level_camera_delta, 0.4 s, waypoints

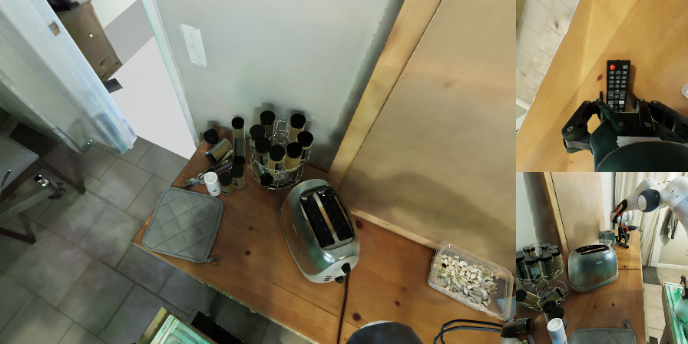R 643 835 -104, 0 100 -5, -18 5 98, 59. Camera 853, 0 88 48, 100 0 0

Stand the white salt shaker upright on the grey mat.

R499482501500500500509
